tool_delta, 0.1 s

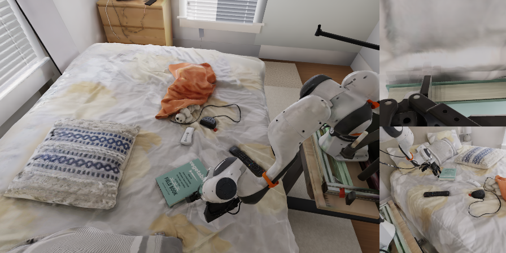R 44 944 440, -21 90 38, -88 -1 -48, 89. Camera 962, 0 74 67, 100 0 0

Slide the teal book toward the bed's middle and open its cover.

R468487472500502497500
